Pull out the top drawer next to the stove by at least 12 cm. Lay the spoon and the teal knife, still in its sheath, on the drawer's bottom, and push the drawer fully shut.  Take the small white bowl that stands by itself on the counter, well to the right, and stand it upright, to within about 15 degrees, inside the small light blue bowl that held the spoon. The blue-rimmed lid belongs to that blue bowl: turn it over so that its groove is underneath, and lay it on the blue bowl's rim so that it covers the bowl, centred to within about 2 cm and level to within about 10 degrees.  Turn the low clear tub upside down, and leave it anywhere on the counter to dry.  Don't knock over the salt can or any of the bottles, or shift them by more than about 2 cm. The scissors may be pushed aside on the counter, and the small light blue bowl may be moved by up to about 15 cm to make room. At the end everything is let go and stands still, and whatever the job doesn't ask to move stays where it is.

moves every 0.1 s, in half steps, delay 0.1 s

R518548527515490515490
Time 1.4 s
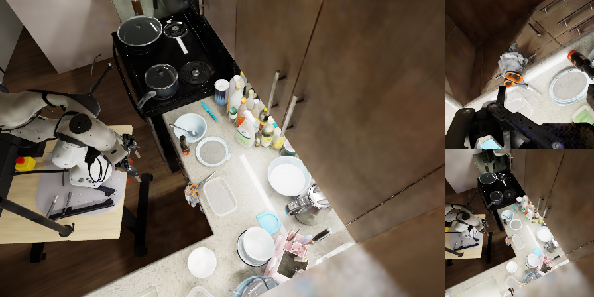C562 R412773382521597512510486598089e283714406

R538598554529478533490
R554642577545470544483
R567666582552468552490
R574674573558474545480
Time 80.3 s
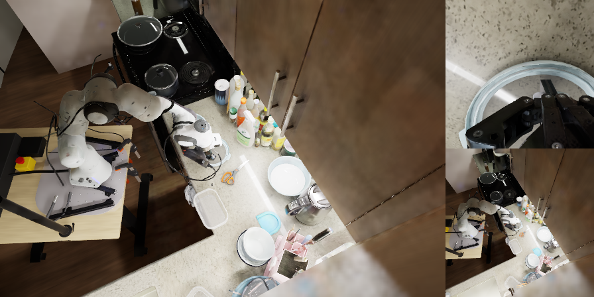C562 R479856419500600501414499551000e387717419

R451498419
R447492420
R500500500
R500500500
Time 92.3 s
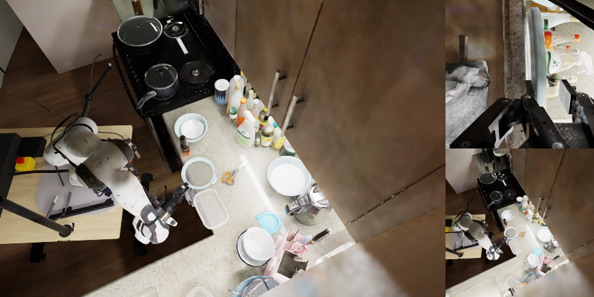C562 R458854385559499581500400499026e394742364

R505506502497504499484
R503502501497502499476
R500500500499500498484
R498498496500500500487
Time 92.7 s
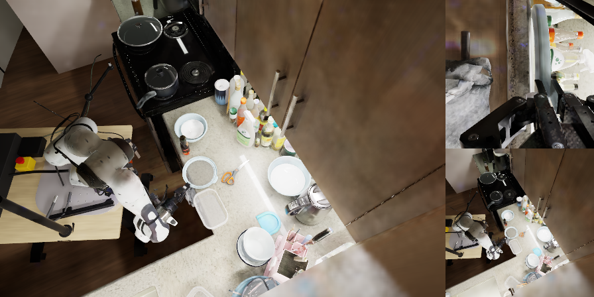C562 R459855386560500580500400500013e394742364

R498498496500500500487
R498498496500500500487
hold
hold
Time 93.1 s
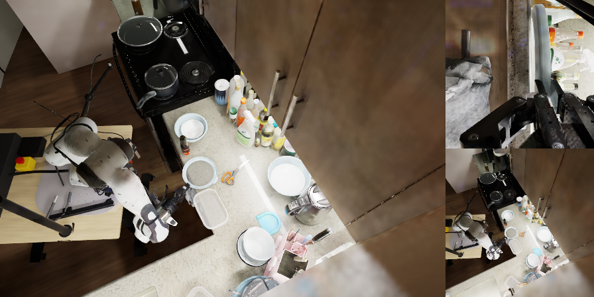C562 R459855385560501580500400501013e394742364

hold
hold
R501498502502498499514
R501498502502498499514
R502500506502500499514
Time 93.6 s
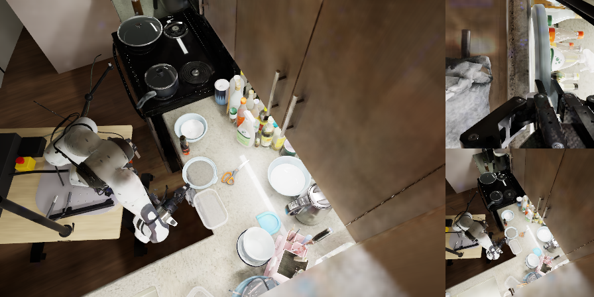C562 R459855386560501580500400501022e394742365

R506502510502500499505
R506502508
R505502507
R504500505502500499495
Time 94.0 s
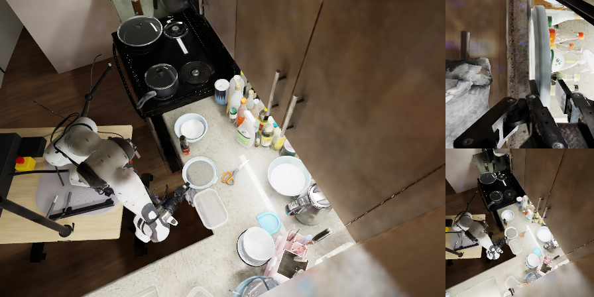C562 R459855387560501580500400501027e394742365

R504500500502500499495
R504500500500500500485
R504500498500500500488
R502500499500500500481
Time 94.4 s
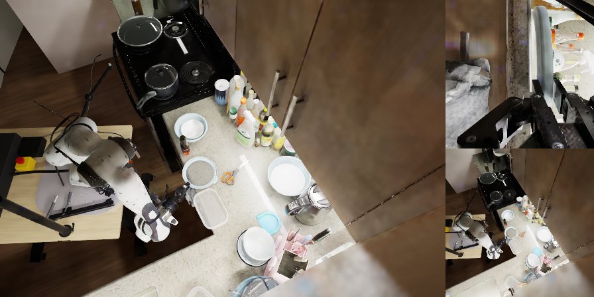C562 R459855387560501580500400501016e394742365

R502500499500500500484
R502500499500500500484
R502500499500500500484
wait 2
R501458497503500501490
R500416494504502505490
R499376492509500511490
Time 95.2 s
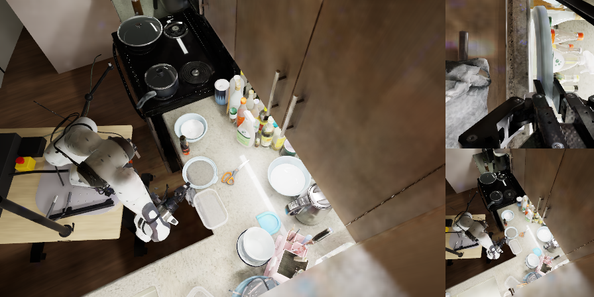C562 R460853387560500580499400501016e393739366

R494348492514500518490
R500338494534494549490
R502346499549488570490
R496386506542486565490
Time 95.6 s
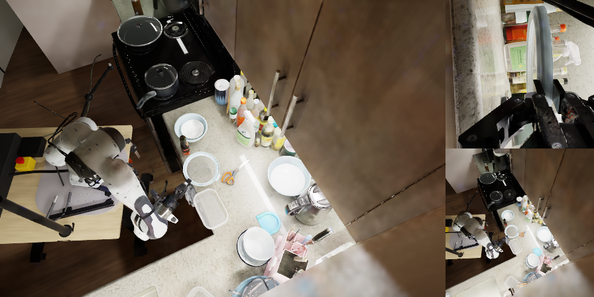C562 R463832385560499580515402487016e387728370

R505418517548482578490
R501456519538484564490
R512468523544480579490
R510482518534482566490
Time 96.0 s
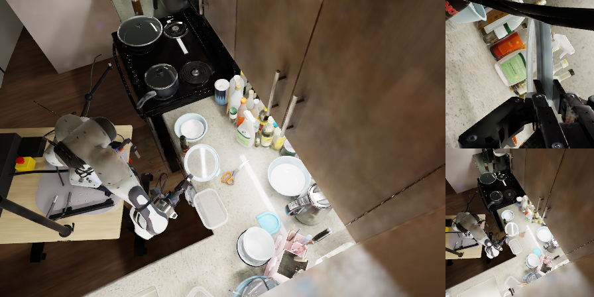C562 R466821387556499583546417468016e383721375

R525484518542478580490
R521488513532482565490
R531488517540478581490
R523494514532480565490
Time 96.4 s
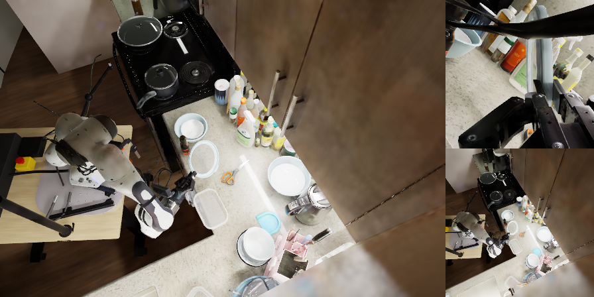C562 R470818389550500586572445458016e384720376

R531496522539476581490
R523502519530478566490
R532502525537476582490
R524506520530478566490
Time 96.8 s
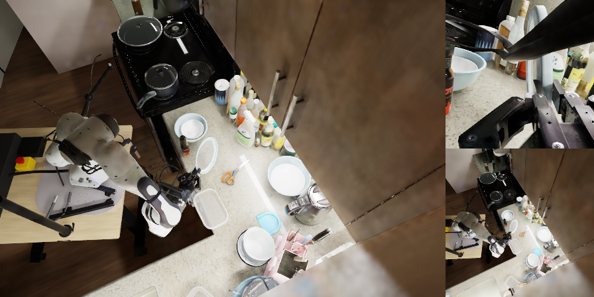C562 R475816392544501590588480457016e386721378

R529504529534474586490
R521508524527478569490
R530506531532474586490
R522508526524476568490
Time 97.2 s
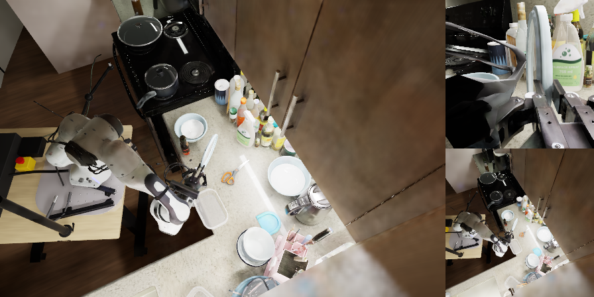C562 R480814397537501593591518463016e389724379

R530508541527470591490
R533510553529466605490
R528512547525470591490
R528520573520464604490
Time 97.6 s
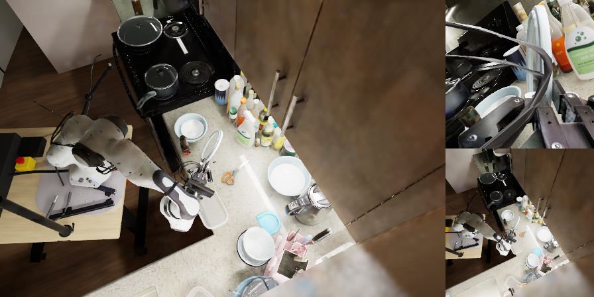C562 R485813404527500596577560478016e393728380

R526526589518460614490
R518526575512464595490
R512530590508460592490
R501532600505456595490
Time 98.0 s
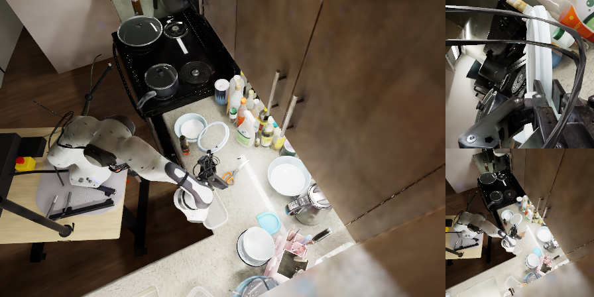C562 R489814417512501599543590494016e399734384

R476538614503450584490
R458542626497446566490
R437546624494446544490
R428546617492448532490
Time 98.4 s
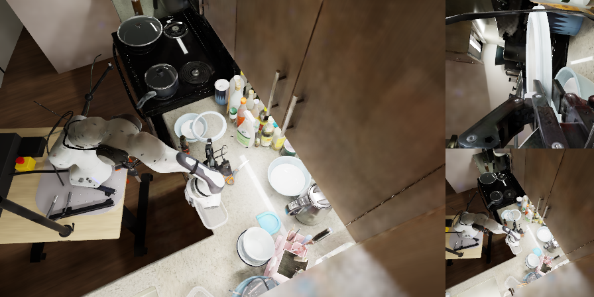C562 R485817437490499599510599502016e404740390

R422540583489458520490
R422536552487466514490e506502524
R422530516483474507490e492482512
R421526492482482503490
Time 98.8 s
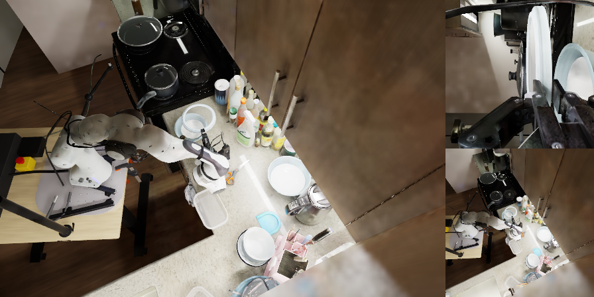C562 R474823451472502596503600499016e407742396

R441518484484490503490
R459508485487494501490
R473502487491496499490
R479504487493498499490
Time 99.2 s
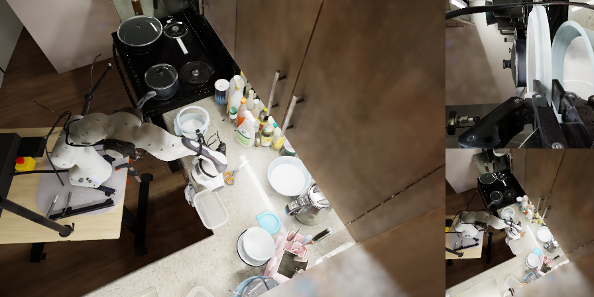C562 R469824450469505595502600495016e406740396

R482506488493498499490
R482508488493498499490
R485506491
R491502493
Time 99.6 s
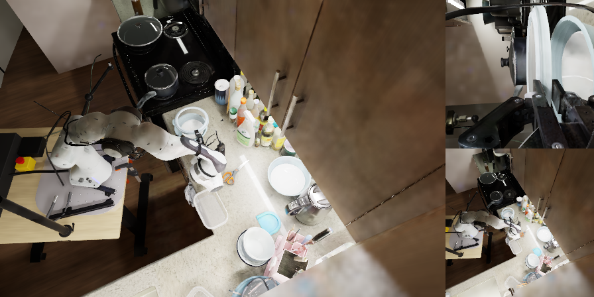C562 R467825449468507595502600493016e405738396

R495500498
hold
hold
hold
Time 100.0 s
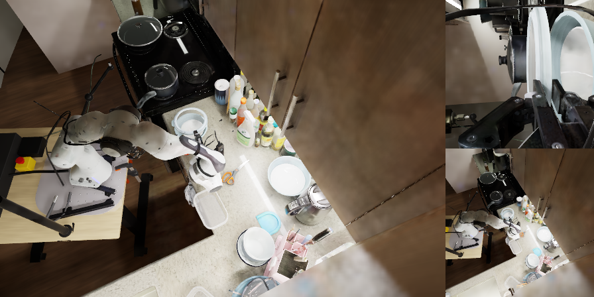C562 R467824448468508594503600492016e404737396

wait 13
R501510497
R500518496
R500526494
R500532494503498501490
R500534494
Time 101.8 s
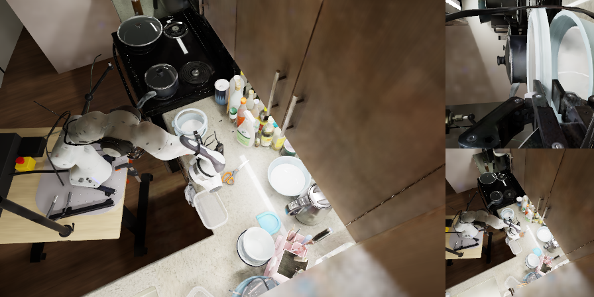C562 R466827448468509594502600492016e405738396

R501536493
R503526492
R505516491
R506508493
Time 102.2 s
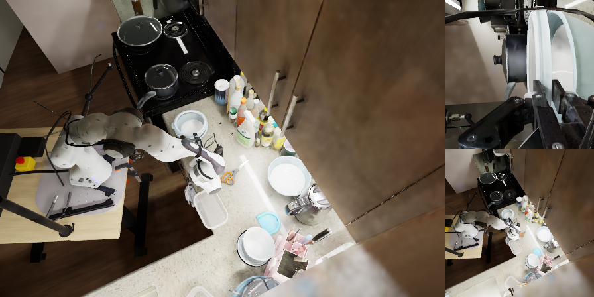C562 R466831448468508594502600492016e406741396

R506502493
R504500494
R504500494
R502502495
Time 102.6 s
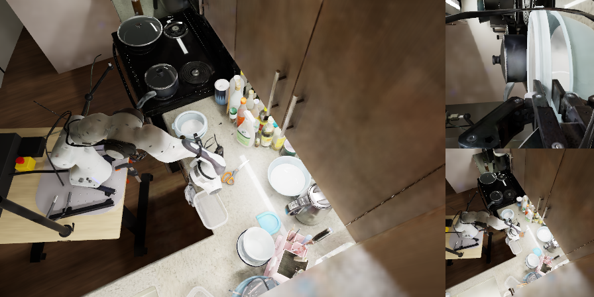C562 R466831448468508594503600492016e406741396

R500500496
R499498498501498502514
R499498498501498502507
R499498498501498502507
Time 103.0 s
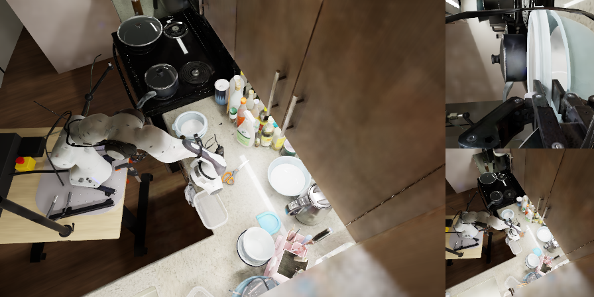C562 R466831447467508594503600493024e407742396

hold
hold
hold
hold
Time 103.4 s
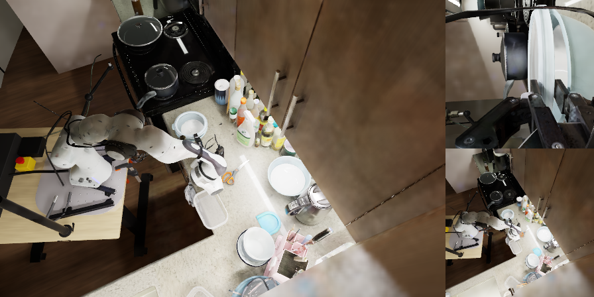C562 R466831447466508594503600493023e407742395

hold
R504500490
R508500477
R513500464
R516500456
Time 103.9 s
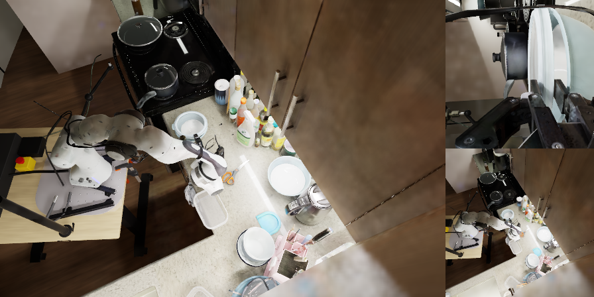C562 R467831445466508594502600492023e407743394

R517498452
R517496452500502500500
R504478433497518499500
R493458416496532500500
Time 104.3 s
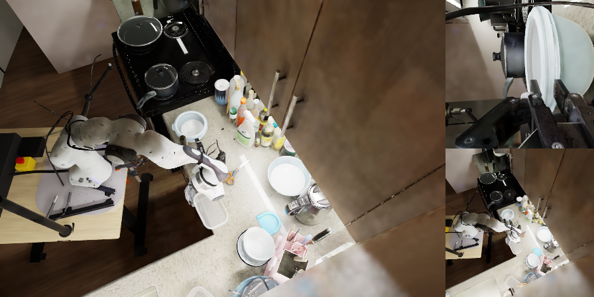C562 R469832438468508594502600492023e406743391

R475444393496550500500
R460430380497564497500
R440442367500578494516
R422458361500588494516
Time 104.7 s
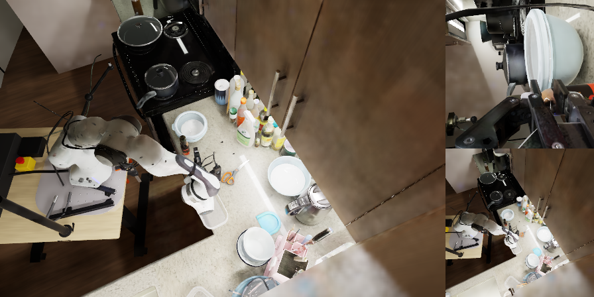C562 R466827419489509599498600490026e400735385

R410476358501594493526
R404488358501596493516
R420502360503594492526
R439514361501592493518
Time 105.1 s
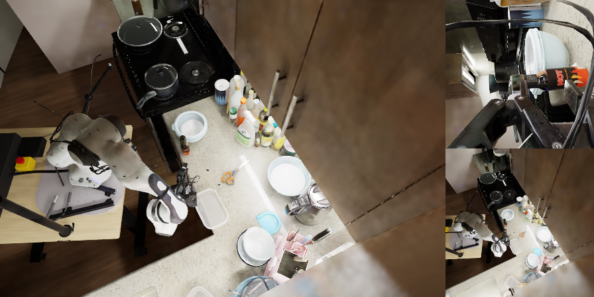C562 R454827394531507595495600494056e388724377

R473536359501586491521
R501556358501580491512
R524572360501574491521
R537586361501568491511
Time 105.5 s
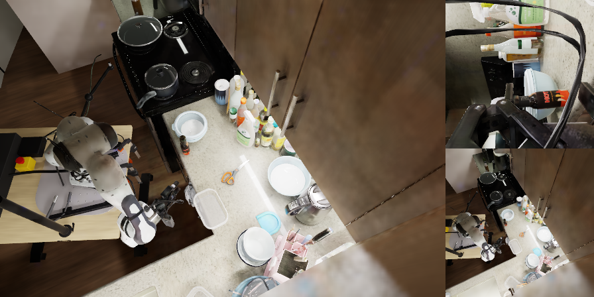C562 R452832372566503575496600500077e383725369

R548590376499558492512
R557586389498550494500
R570574408496540495500
R576566418494534496500
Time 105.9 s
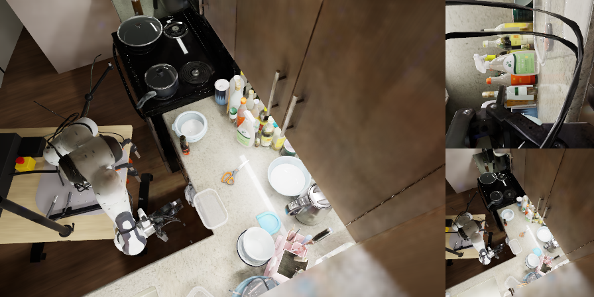C562 R458844355583500555499600503089e386734362

R558546443493524499500
R536528461493516499500
R516514476494512500500
R507508480494510500500
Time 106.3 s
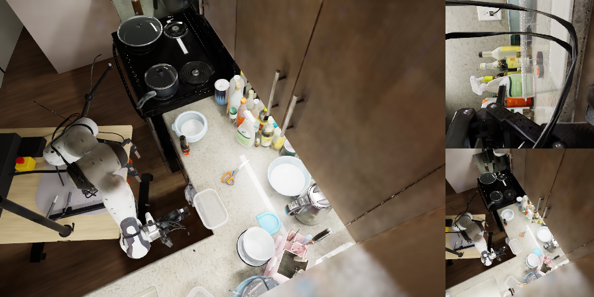C562 R465849350587499550500600503089e389739360

R503504481494510502500
R504504483494510502500
R501502487494508500500
R500500494496506500500
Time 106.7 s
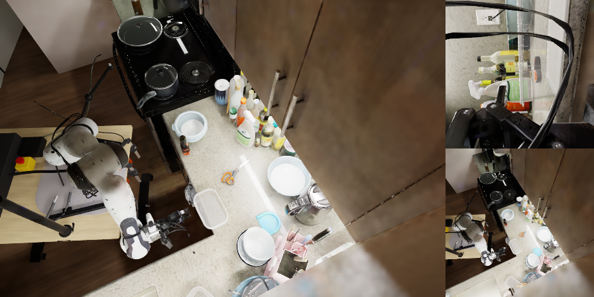C562 R466850348588500547499600501089e389740360

hold
R497496503
R496496506
R497494503
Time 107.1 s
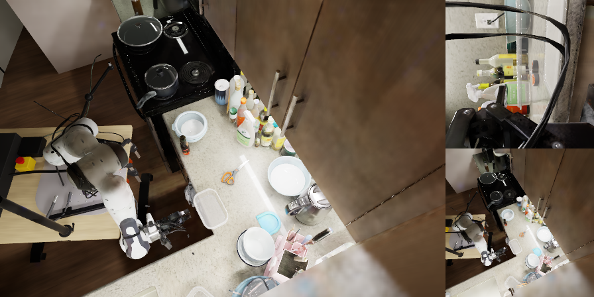C562 R466850348589500546500600500089e389740360

R499494503
R498494501
R500496500
hold
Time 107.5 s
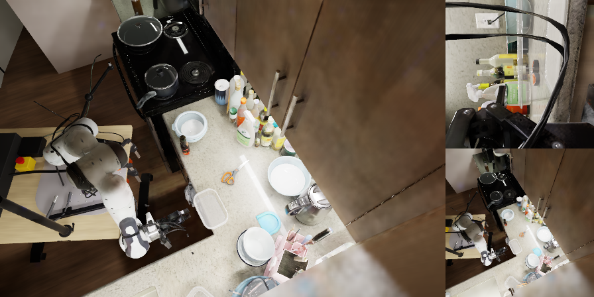C562 R465850348589500546500600500089e389739360

hold
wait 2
R519502509
R538504519500498500500
R555504527
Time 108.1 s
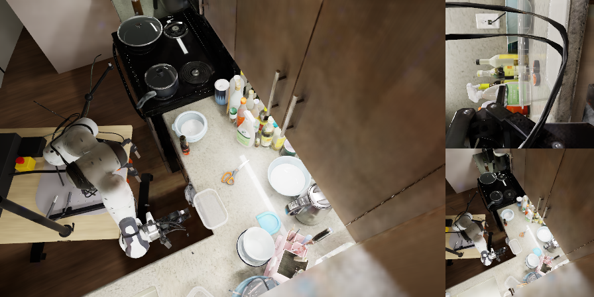C562 R467849349589500545500600500089e389739361

R565504531500496500500
R561504526
R552506520
R537506510
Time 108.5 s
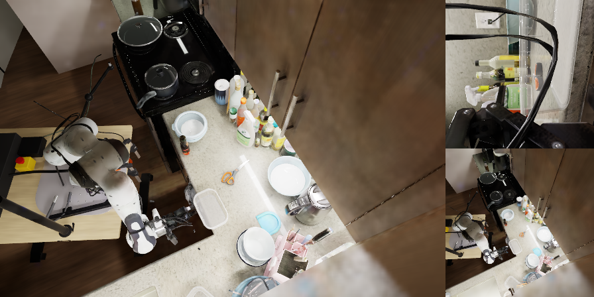C562 R474849354589500546501600499089e390739362

R528506505
R520508500
R514508498
R512508497503498503488
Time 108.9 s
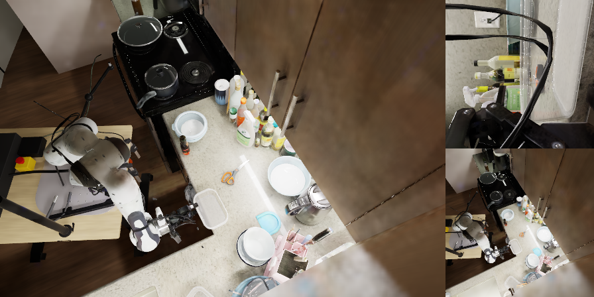C562 R477849355589500546501600499089e391739363

R510508498503496503488
R510508498503496503481
R510508498503496503490
R506510500503498503480
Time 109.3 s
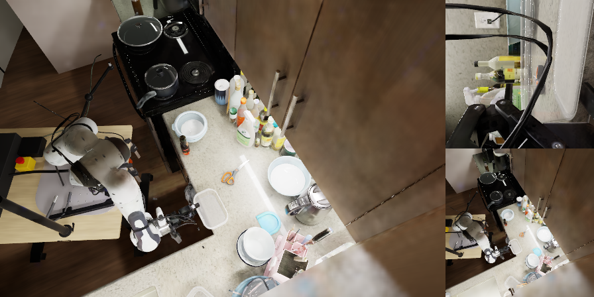C562 R478849354589500546500600500067e392739364

R502510499503498501489
R499506498500498500465
R497504499500500500470
R496504500500500500460
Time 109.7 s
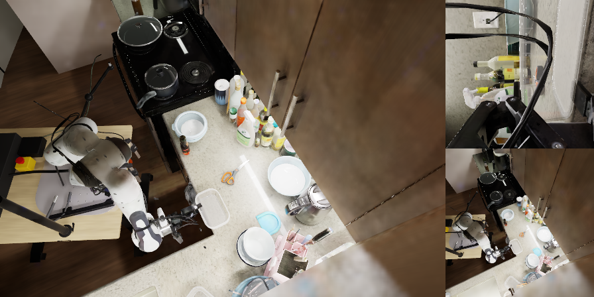C562 R479849354588500547500600500060e392740364

R496504500500500500460
R496504500500500500460
R496504500
R496504500
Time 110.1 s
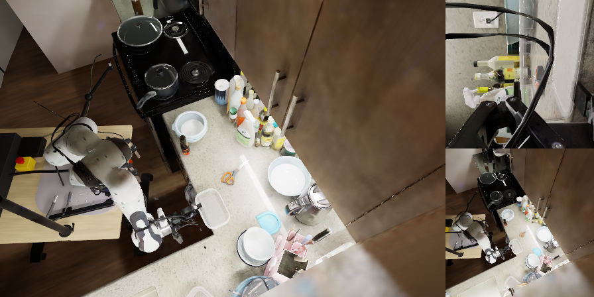C562 R478849354588500547500600500060e392740364

R496504502
R496504502
R498504501
R498504501
R498502501
R498502501
R498502501
R498502501
R498502501
R498502501
R498502501
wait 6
R499464503492500497490
R499426503486500493490
R507390506453500476490
R517356510424498458490
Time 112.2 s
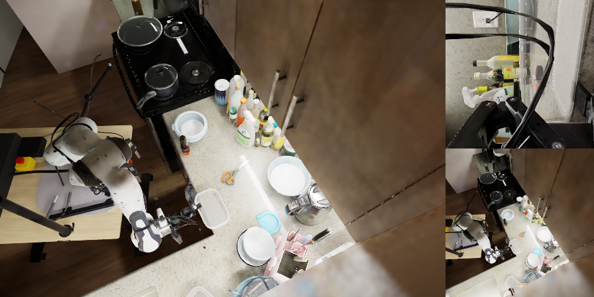C562 R478848354588502547501600494060e392737366

R522346517396498439490
R523354523380496431490
R514384522374496427490
R507410521371496424490
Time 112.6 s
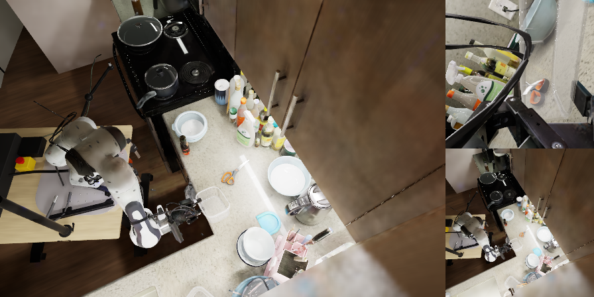C562 R481833355588503548529577443060e389728372

R503432516372496422490
R501444513371496420490
R502452510371496420490
R503452507373496419490e485480506
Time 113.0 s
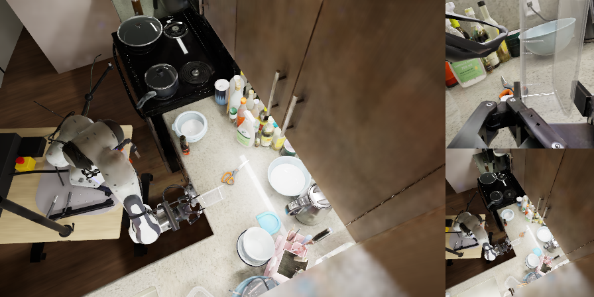C562 R481831356587504549548512413060e388725375

R503454507374494416490e486484504
R502458506374494416490
R500468504374494416490
R497478503376494416490
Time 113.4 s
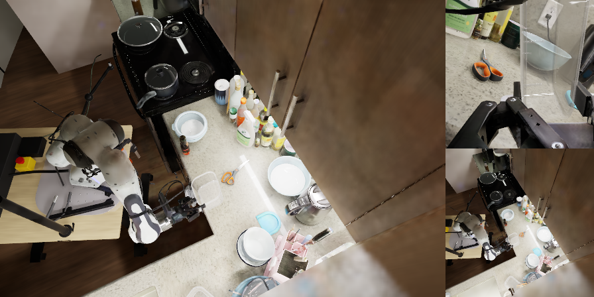C562 R480831356587505550543440432060e389725376

R492508501378494417490
R487536499381494418490
R490558496409494432490
R496570495434496445490
